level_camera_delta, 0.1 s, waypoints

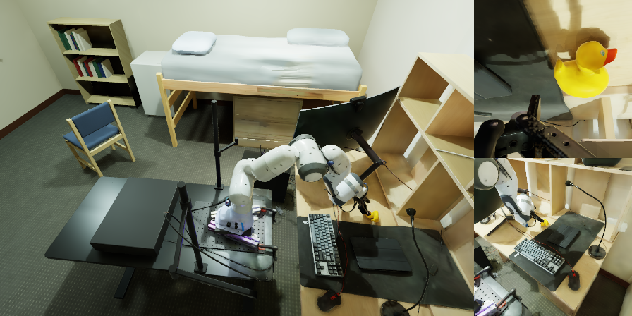R 772 1149 808, 67 69 -26, 35 1 93, 88. Camera 1233, 0 68 74, 100 0 0

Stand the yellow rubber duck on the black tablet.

R522529497502502499499
